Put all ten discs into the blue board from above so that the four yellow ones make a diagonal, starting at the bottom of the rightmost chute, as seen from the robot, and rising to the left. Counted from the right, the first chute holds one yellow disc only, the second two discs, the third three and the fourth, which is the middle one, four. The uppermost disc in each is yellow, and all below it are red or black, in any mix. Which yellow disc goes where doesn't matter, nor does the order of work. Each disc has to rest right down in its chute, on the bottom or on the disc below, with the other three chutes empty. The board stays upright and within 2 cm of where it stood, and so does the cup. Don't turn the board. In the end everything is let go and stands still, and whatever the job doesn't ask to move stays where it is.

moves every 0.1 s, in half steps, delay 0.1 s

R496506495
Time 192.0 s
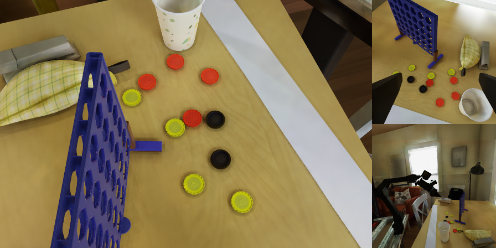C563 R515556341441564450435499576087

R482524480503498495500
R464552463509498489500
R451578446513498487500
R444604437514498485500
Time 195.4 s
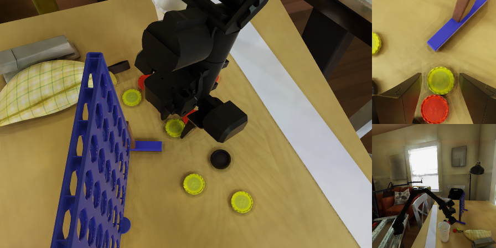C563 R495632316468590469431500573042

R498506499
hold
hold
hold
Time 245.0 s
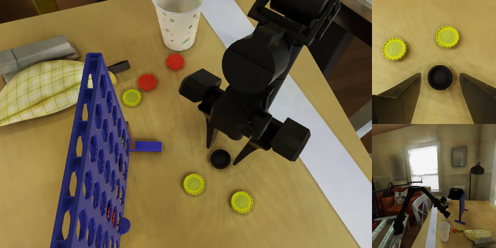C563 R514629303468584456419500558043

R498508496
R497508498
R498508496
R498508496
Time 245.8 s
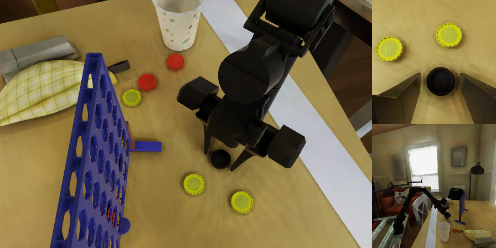C563 R513633302468584456419500558043

hold
hold
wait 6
R502500501500500500495
R502500501500500500495
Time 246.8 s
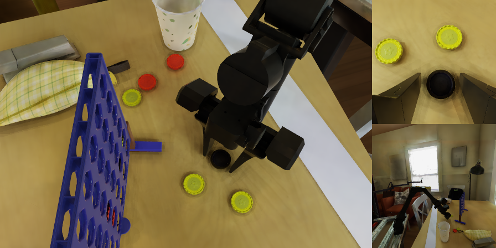C563 R513633301468583455419500558042

R499500502500500500493
R498500503500500500493
R500498500500500500493
R499500502500500500493
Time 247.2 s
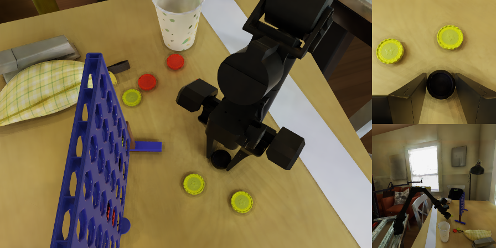C563 R513633301468583455418500558031

R500490500500500500495
R500482500500500500494
R499480497495498509506
R498480496492496518500
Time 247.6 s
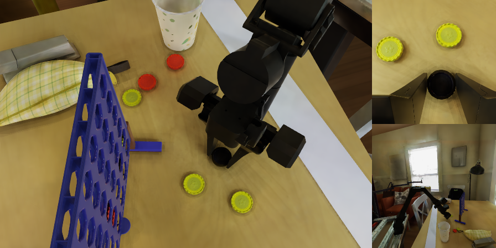C563 R513632302468584455419500558029

R498484496491496520500
R498482496491494520500
R499482497491496520500
R499482497491496520500
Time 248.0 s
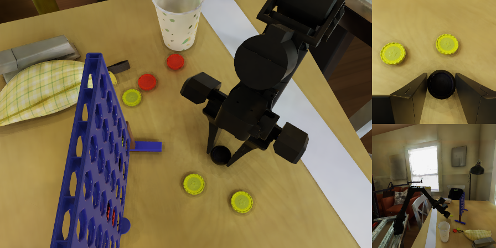C563 R512629302459576450417492556029

R499482497491496520500
R499484497491496520500
R499488497494498515500
R499492497497500505500
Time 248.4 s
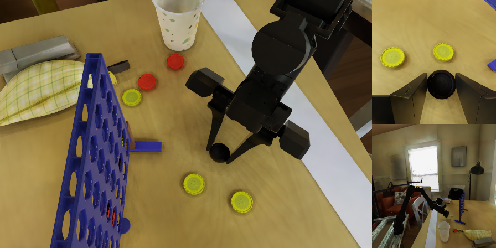C563 R512627301451567445418485555029

R501496498
R499496497
R499494497
R500494496
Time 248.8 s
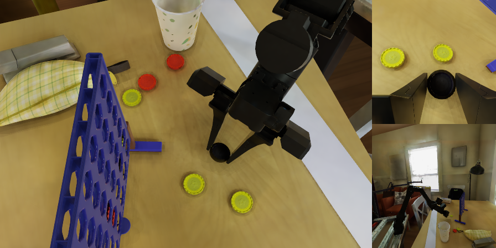C563 R512627301450567445418484554029

hold
hold
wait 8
R493494496500500504500
R477474480494498515500
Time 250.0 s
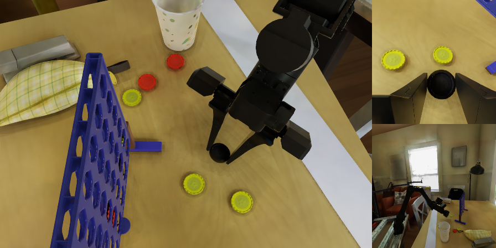C563 R512626301450566444418484555029

R457446459487498530500
R442418445483498545500
R432394439477502554500
R431376443476506560500
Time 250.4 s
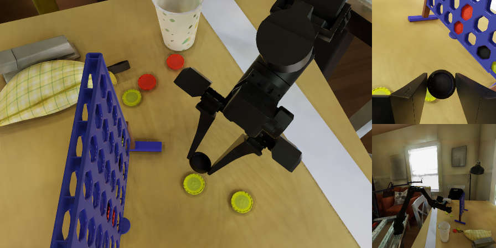C563 R503614292438547438422470556029

R435364453474510564500
R445364468473514561500
R456368484474518556500
R468382495476520549500
